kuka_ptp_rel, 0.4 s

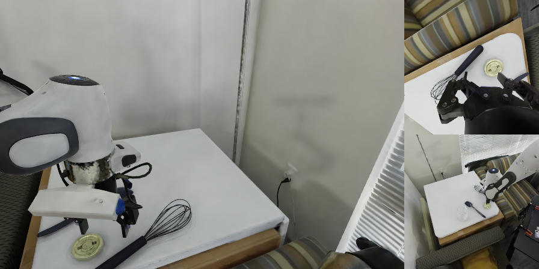R joints 14 37 -11 -124 21 159 -46, 545 6 47, 0 0 -100, -50 86 0, 87. Camera 334 -360 492, 76 47 -45, 54 -84 4

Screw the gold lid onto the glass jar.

PTP_REL {A1 -2.05, A2 -1.14, A3 3.92, A4 -2.62, A5 -4.49, A6 2.35, A7 -10.90}
GRIP(87.7)
